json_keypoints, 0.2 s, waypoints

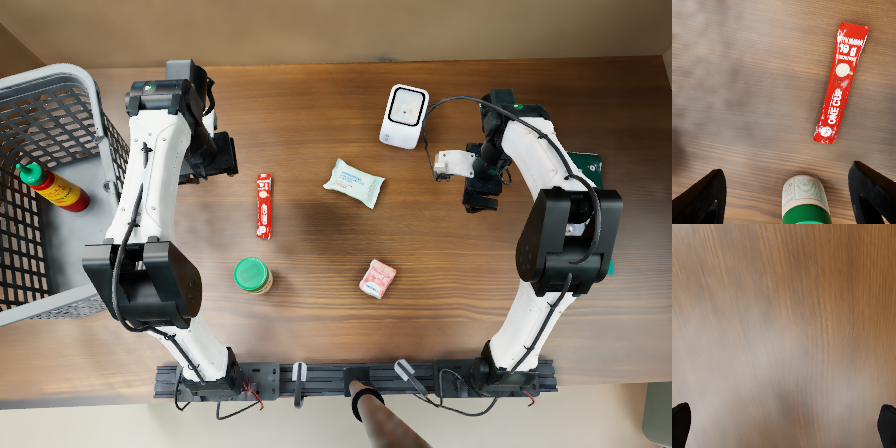R 388 -263 65, -5 0 -100, 98 -18 -5, 99. L 374 265 182, 3 3 -100, 19 -98 -2, 62. Camera 37 37 912, 31 0 -95, -1 -100 0
{"right": {"points": [394.2, -262.7, 184.4, 329.4, -252.4, 67.7, 446.1, -273.5, 61.5]}, "left": {"points": [370.2, 261.8, 302.1, 381.8, 225.4, 181.3, 366.5, 305.5, 183.2]}}

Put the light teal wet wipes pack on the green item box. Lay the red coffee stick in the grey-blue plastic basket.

{"right": {"points": [396.6, -224.9, 206.1, 337.0, -210.5, 86.9, 453.3, -239.5, 85.4]}, "left": {"points": [364.9, 244.9, 288.9, 375.6, 207.2, 168.4, 362.9, 287.5, 169.6]}}
